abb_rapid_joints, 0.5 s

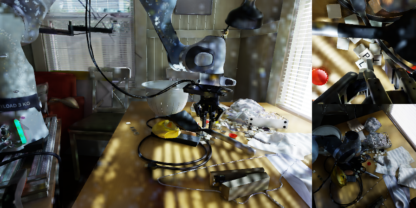R joints -16 43 7 -101 -9 144 -24, 647 -106 25, 0 -1 -100, -36 93 -1, 26. Camera 151 -671 315, 40 88 -27, 91 -42 1
MoveAbsJ [-16.0,42.6,7.0,-101.2,-9.0,144.3,-23.6], vmax, fine, tool0;
g_MoveTo 26.1;

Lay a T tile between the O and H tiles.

MoveAbsJ [-16.3,43.7,7.4,-100.7,-8.6,144.4,-24.0], vmax, fine, tool0;
g_MoveTo 2.5;
